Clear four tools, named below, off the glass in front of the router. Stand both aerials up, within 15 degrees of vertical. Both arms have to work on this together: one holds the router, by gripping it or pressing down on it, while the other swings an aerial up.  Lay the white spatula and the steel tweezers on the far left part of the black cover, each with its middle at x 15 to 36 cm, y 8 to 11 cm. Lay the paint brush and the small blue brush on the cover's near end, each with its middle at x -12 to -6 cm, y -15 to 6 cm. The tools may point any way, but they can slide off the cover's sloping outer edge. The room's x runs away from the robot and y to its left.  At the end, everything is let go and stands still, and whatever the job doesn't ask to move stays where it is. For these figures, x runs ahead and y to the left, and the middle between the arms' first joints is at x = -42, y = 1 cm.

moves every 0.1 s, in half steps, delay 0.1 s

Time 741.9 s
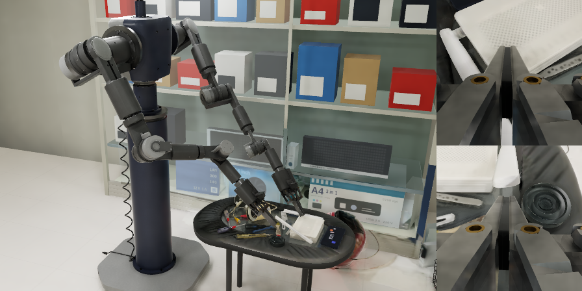C520 R552719635565569469457500410000e433636616 L585723661540567437416500447000e506619765

R506486498
R509478495
R511474494 L499504503
R514474493
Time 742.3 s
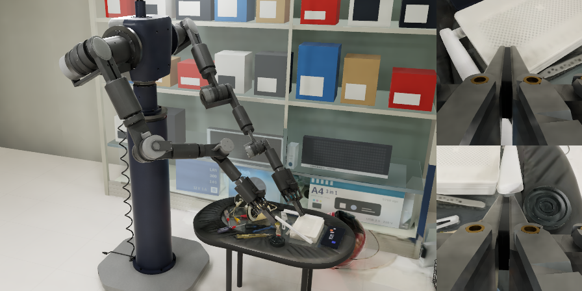C520 R553717635565570470457500410000e434636615 L585723661540567437416500446000e506619765

R516474492
R516472492
R514476493
R516478492
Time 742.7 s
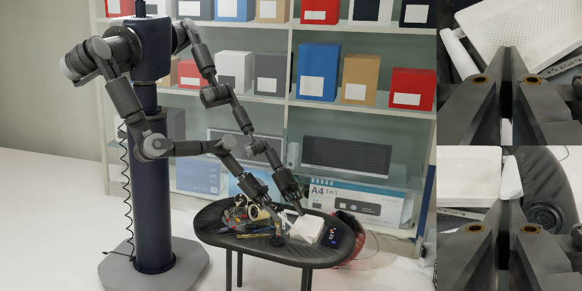C520 R555712634565570470457500410000e435634614 L585723661540567437416500446000e506619765

R516478492
R518476491
R516478492
R518480491
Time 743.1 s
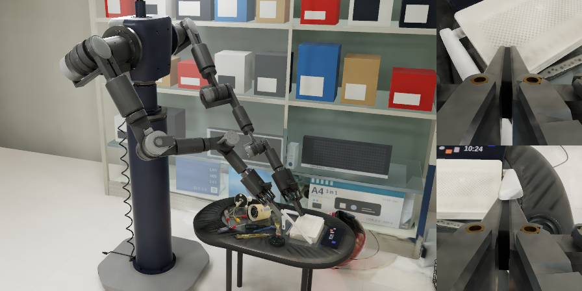C520 R559708633565570470457500410000e438633613 L585723661540567437416500446000e506619765

R522480490
R521480488
R516484492
R518486491
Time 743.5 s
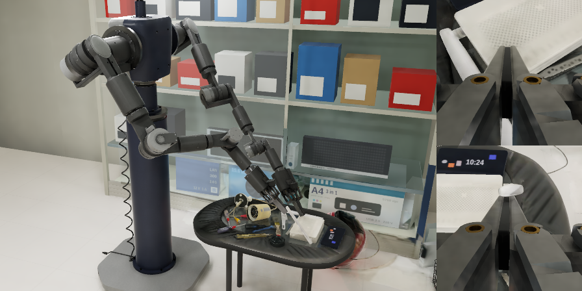C520 R562704631565570470457500409000e440631612 L585723661540567437416500446000e506619765

R522484490499500498500
R523482487
R516488492
R518488491
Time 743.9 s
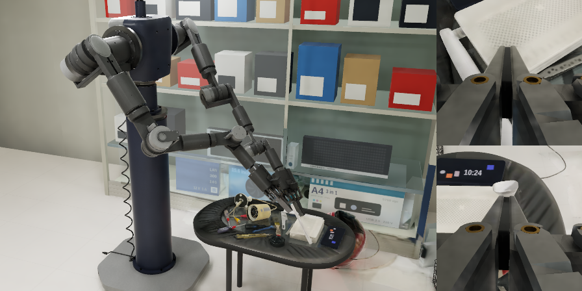C520 R566701629565569469457500410000e442629611 L585723661540567437416500446000e506619765

R522488490499500498500
R526486488
R518490491
R520490491
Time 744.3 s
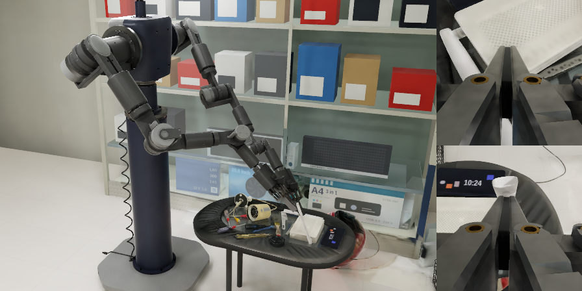C520 R570699626566569469457500410000e445627612 L585723661540567437416500446000e506619765

R524490489
R526490488499500498500
R520492491 L499504503
R518494491
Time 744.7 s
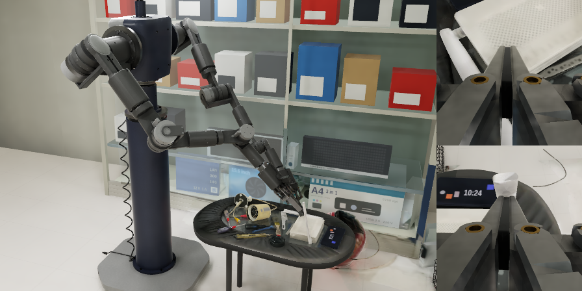C520 R575698624566568469457500410000e448625613 L585723661540567437416500446000e506619765

R524494489
R527494486
R520496491497500499500
R513496495
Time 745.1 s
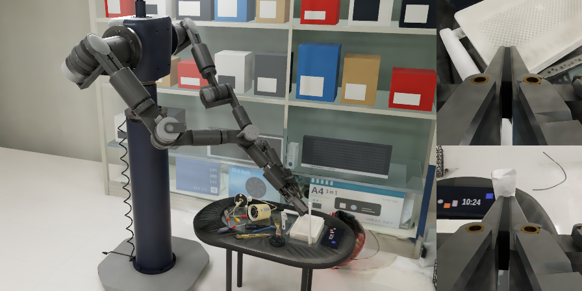C520 R579697622566568469457500410000e450623614 L585723661540567437416500446000e506619765

R509498497
R498492501500500500540 L503494497
R486486507500500500540 L509484490
R482484509500500500540 L510480488
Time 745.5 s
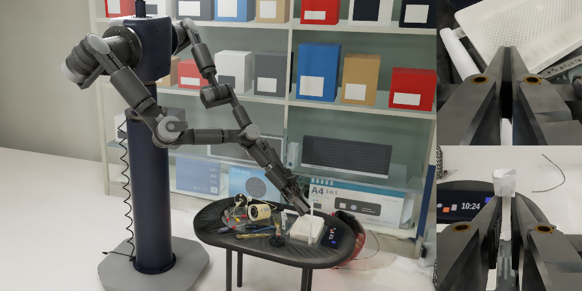C520 R580695622567567468457500410018e451622614 L585723661540568438416500446000e507619765

R487488505500500500522 L508476493502500499540
R494490502501500497509 L503476497502500499540
R496492501 L495488504500502500540e518516542
R496494501 L501484502499502498523e516508531
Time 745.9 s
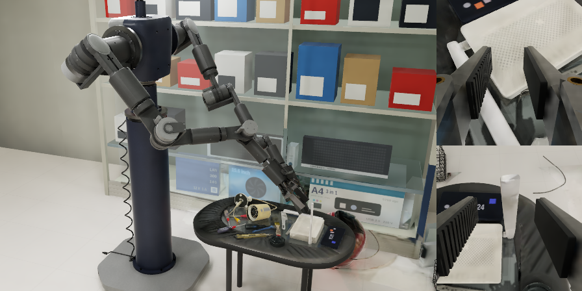C520 R578692623567567469457501410048e450623612 L586719660540568439416499445034e509620769

R496494501 L502488506501502497509
R496494501 L501488502
R496494501 L499488498
R498496501 L499488498
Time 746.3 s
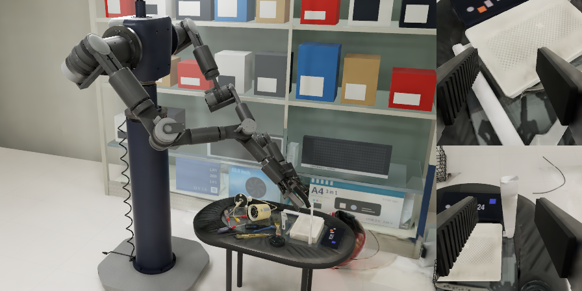C520 R578691624568567469457501410048e449623611 L586716660540568439416500445049e512622774

R498496501 L500490500
R498496501 L500492500e491510503
R498496501 L500492500e490510502
L499492496
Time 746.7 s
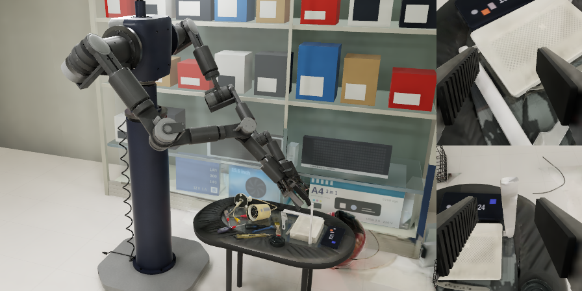C520 R577690624568567469457501410048e449623611 L587715661540568439416501446049e512623776

R498498501 L499492496
R498498501 L500492500
R498498501 L499494498
R498498501 L500496500
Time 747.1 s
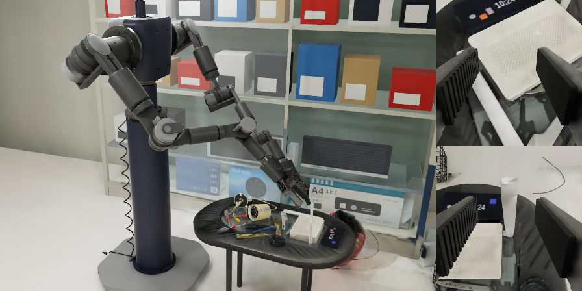C520 R577689624568567469457501410048e449623611 L586713660540568439416500446049e511624777

R500498500 L499494498
R500496500 L499494498
L500494500
R498498501 L500494500
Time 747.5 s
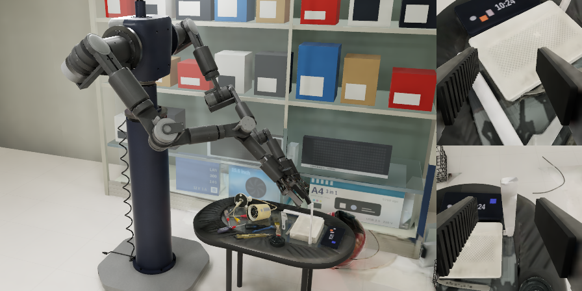C520 R577689624567567469457501410048e448623611 L586712660540568439416500446049e511624777

R498498501 L499494498e491506499
R500496500 L499494498e491506499
L499494498
R500498500 L499494498
